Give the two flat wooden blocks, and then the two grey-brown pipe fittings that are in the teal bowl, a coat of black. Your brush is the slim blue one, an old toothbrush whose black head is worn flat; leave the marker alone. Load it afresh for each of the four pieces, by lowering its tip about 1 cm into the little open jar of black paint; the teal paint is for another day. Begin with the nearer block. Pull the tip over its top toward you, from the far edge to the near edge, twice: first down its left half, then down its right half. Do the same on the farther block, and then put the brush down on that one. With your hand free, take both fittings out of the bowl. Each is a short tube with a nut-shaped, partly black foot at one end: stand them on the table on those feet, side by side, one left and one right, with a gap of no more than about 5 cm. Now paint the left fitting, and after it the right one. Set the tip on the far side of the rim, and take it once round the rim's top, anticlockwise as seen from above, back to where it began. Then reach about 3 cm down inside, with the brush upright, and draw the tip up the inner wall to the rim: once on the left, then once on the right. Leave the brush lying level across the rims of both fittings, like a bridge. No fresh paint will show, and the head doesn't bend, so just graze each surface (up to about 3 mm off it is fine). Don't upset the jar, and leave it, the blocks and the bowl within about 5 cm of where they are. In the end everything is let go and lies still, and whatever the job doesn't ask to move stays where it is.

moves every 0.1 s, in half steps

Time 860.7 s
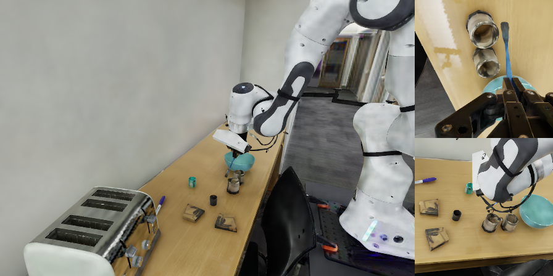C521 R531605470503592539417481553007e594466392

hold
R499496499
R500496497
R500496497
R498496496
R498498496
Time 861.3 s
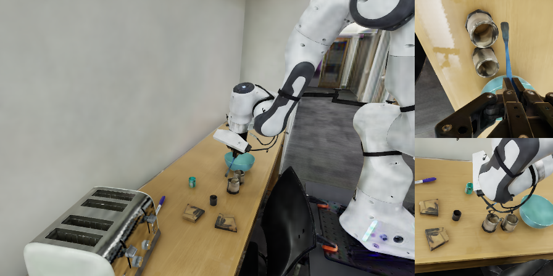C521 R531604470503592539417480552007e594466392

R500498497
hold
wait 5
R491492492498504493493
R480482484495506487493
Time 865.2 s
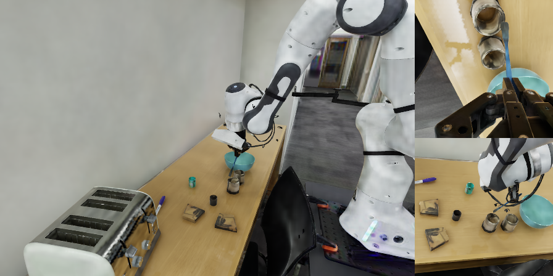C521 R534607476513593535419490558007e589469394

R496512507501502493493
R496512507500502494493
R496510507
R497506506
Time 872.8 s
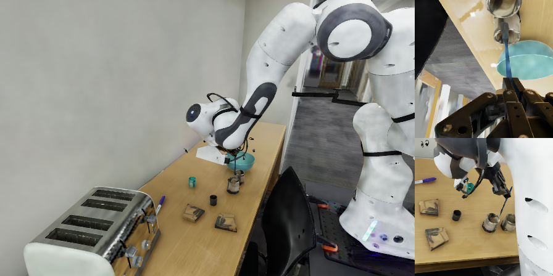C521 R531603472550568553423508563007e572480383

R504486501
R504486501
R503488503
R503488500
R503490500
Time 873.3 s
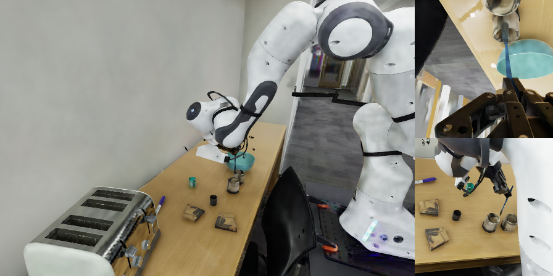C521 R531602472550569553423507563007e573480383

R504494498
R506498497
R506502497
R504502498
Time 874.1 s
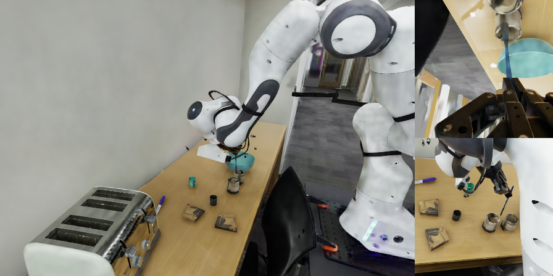C521 R532601472550569553422508563007e574478383

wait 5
R488492492497498509493
R478482482493496516493
R464486466487494529493
R453492450481492537493
R449502440477490544493
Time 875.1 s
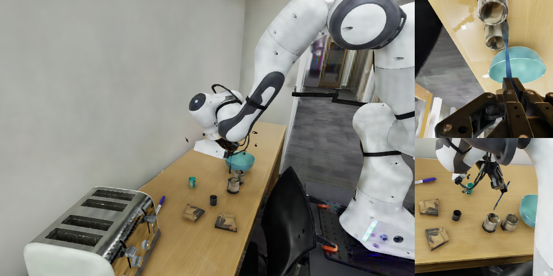C521 R525600468539576551419501559007e579475384

R449508435473490546493
R447516431471490547493
R452518432471492545493
R463518446477494536493
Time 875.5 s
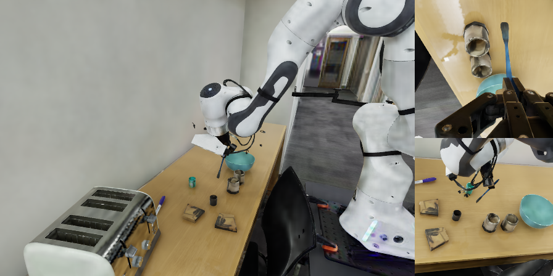C521 R517601460517588544417489554007e586469387

R472520454480496530493
R475522462482496524493
R477524467482496522493
R481522474486496517493
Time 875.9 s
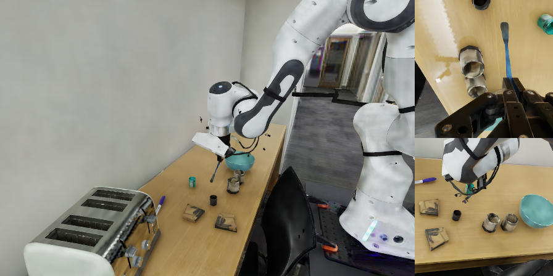C521 R513603455505592538417482553007e589468388

R490522482489498512493
R497522486492498506493
R500524489494498503493
R500524492
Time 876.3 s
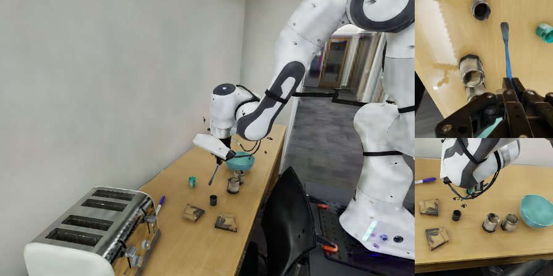C521 R513605453501593536417481553007e589468389

R501526493
R500526497
R499522501
R497518503
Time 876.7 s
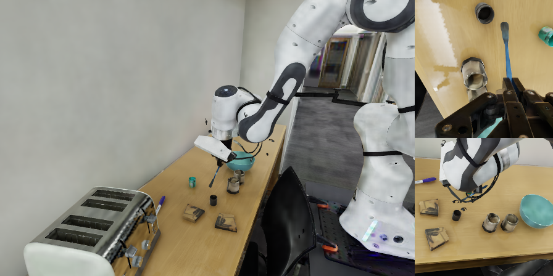C521 R513606452501593536417481552007e589468389

R496516504
R496516504
R496516504
R496514504
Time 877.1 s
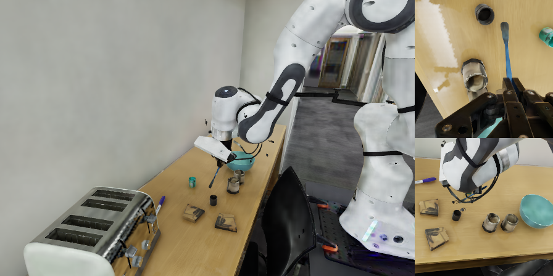C521 R513608452501594535418481553007e589468389

R496510504
R494506506
R493500504
R493496504
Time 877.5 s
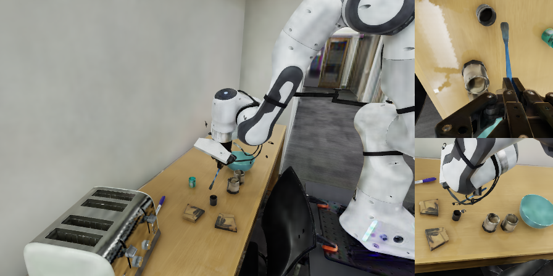C521 R513609452501594535417481553007e587469389

R494494503
R497496503
hold
hold
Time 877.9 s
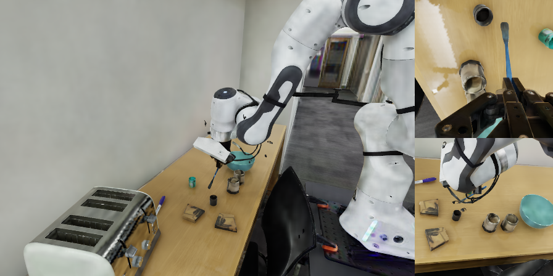C521 R512609452500594535417481553007e587469389

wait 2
R517512488497502492493
R529522478495502485493
R528522480495502485493
R519514485497500489493
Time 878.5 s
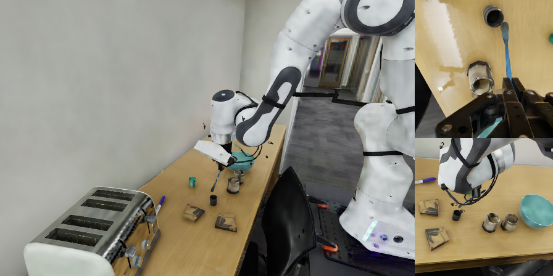C521 R515611450505594533417485553007e586470388

R511506494498500493493
R507500498
R506504500498502493493
R503510500498502490493
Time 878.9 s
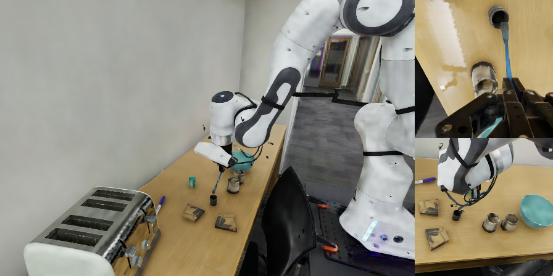C521 R516612450507594533416488553007e585470388

R500510500498500490493
R499508501501500493493
R500506503
hold
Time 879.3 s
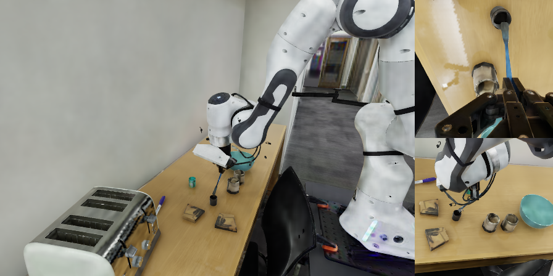C521 R515613450509594532416490553007e584471388

hold
hold
R494512503498502496493
R489526506497502492493
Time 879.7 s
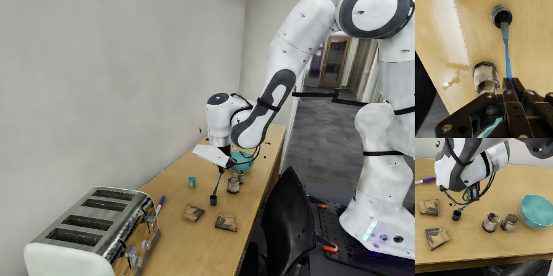C521 R516614450511594532416491554007e583472388

R484532502497500489493
R482534502498500487493
R483526503498500487493
R485516505498500487493
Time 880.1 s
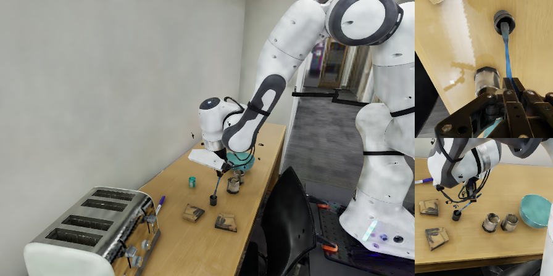C521 R514618449516594530416497554007e578475388

R489492506498500487493
R493472504497500489493
R494460506494500489493
R497452506494500489493
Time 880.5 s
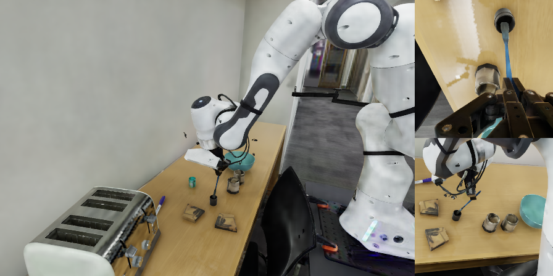C521 R513615450523593530416503554007e577476388

R509454520496500496493
R522456535499500501493
R541464553502502507493
R558466569507502510493
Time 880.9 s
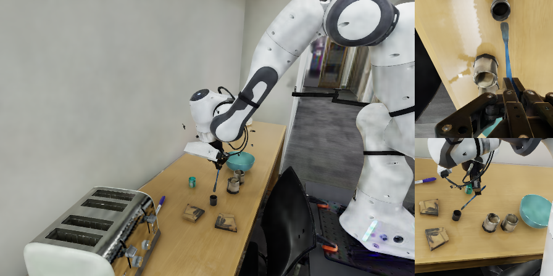C521 R514610455524593529417504555007e579475390

R567470572509500511493
R568472570510498515493
R568474565510498518493
R567474561509500520493
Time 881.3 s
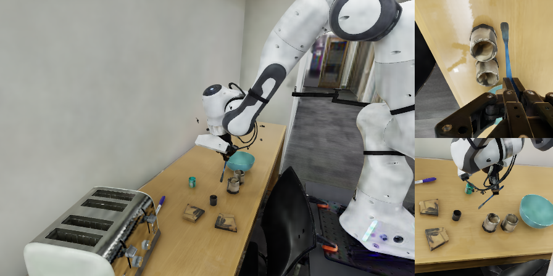C521 R522607468521592534417499555007e583472393

R567474558508502521493
R565474556509502522493
R559476551509502522493
R543484530505502518493
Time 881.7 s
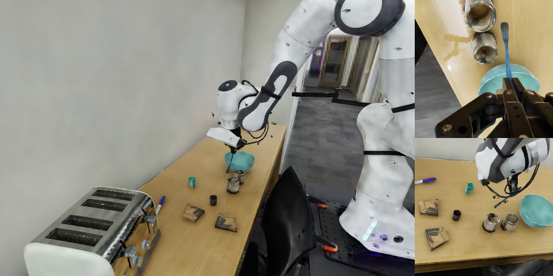C521 R531603479516591538417491556007e589469396

R534488519503502517493
R529492513505500515493
R526492514505500515493
R524494512505500515493
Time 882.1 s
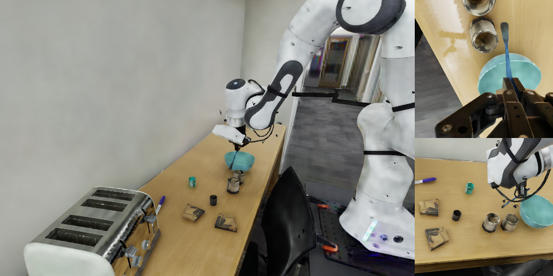C521 R536602484513591540418487556007e591468397

R518496504503500514493
R514500500502500513493
R511504497500500511493
R510506498499500510493
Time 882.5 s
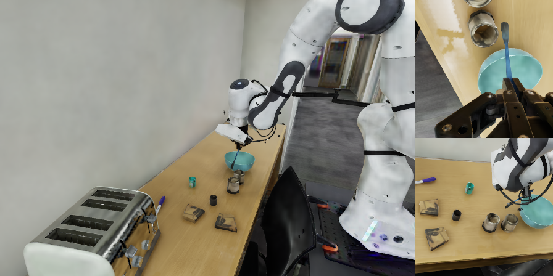C521 R538602486512591541419485556007e592468398

R511508503500498508493
R510510504500498508493
R508510500500496508493
R506510497499496507493
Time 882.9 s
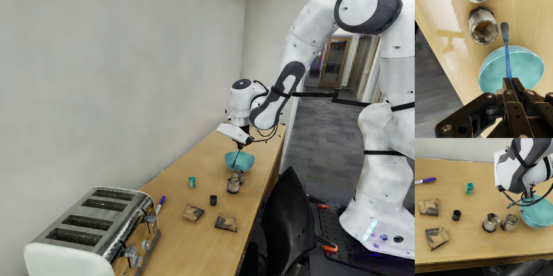C521 R539603488512591541420485558007e592468399

R503508494500496506493
R500508492500496506493
R497506492500494506493
R497506492500494506493
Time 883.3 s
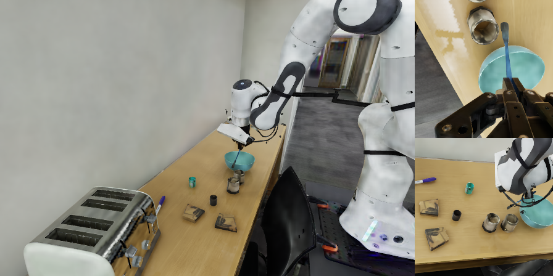C521 R539603488511591541419484557007e592468399

R500506492500496506493
R503504494
hold
R501496501
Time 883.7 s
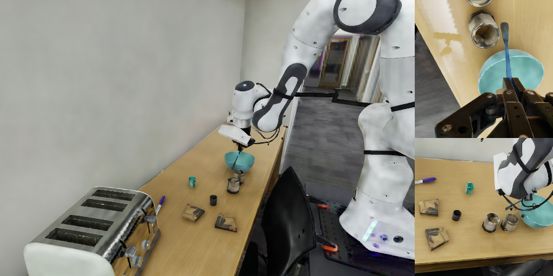C521 R539604487508591541418483555007e592468399

R501494501
R500494500
R499496499
R499496499
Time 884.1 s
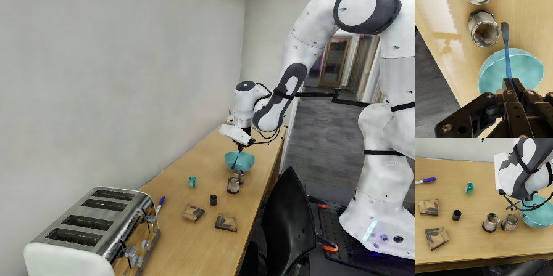C521 R539604487508591541419482556007e592468399

R497496497
R499498499
R500498497
hold
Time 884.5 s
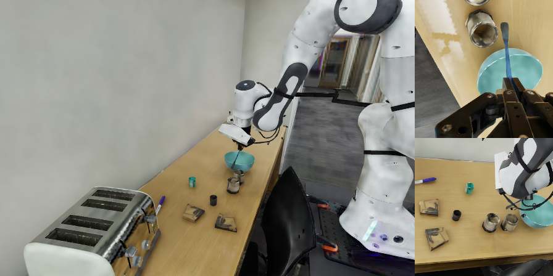C521 R539604487508591541419482556007e593467399

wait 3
R515510522493502496493
R527520547489504495493
R528522554486504495493
R523524555490502490493
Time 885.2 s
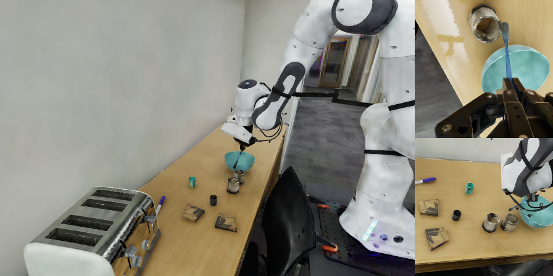C521 R543605491508593537421484559007e593468402

R511526546493500487493
R499524530494500489493
R491522519496498490493
R490518513497498492493
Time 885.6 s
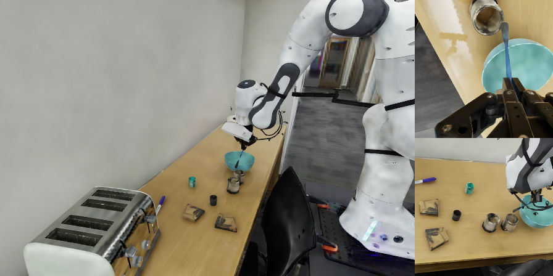C521 R544606494511593535421487560007e591469404

R493516513497498494493
R495516511496500493493
R495518511496500490493
R493516513497500492493
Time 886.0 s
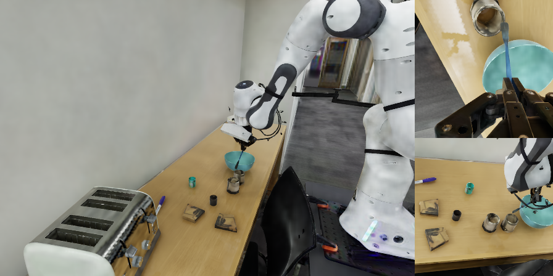C521 R544607495513593534421489560007e590470404

R495512511498500493493
R496508507
R500506506
R500504503
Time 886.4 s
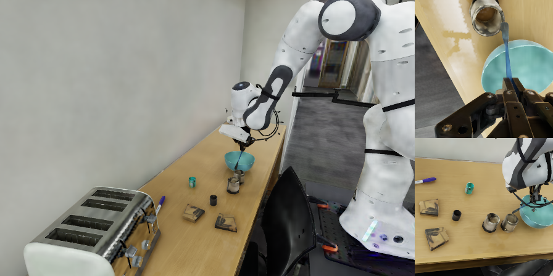C521 R543608496515593534421491560007e587471405

R500502503
R496508502
R490512499497500497493
R484510488494498494493
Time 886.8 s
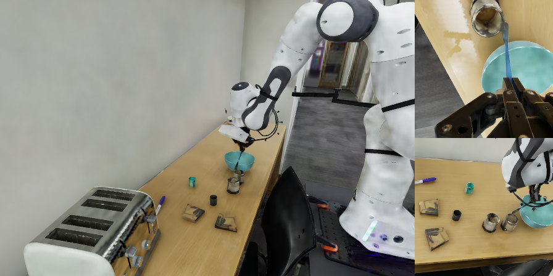C521 R543609495516593533420492560007e587472405

R481504479491498492493
R485500472491498489493
R492500470490496488493
R501498476491496486493
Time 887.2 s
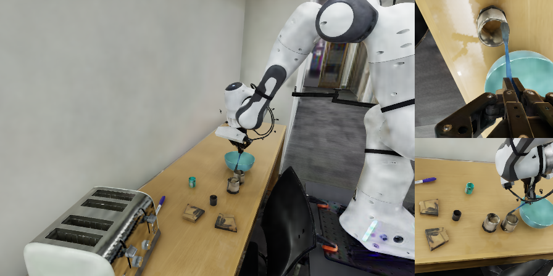C521 R541610491520594528419500559007e586473405

R508498480491496486493
R517500485491496486493
R521500490491496486493
R528500499494496486493
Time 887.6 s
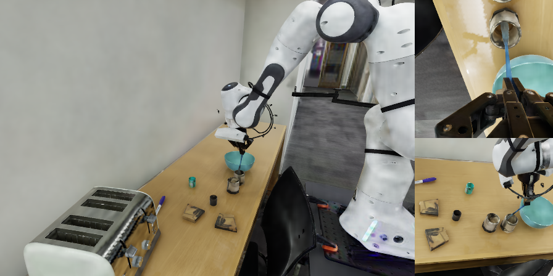C521 R543610489527593524418509557007e585473405

R533498509495496487493
R534498522498498490493
R535496530500498492493
R529496539503500494493
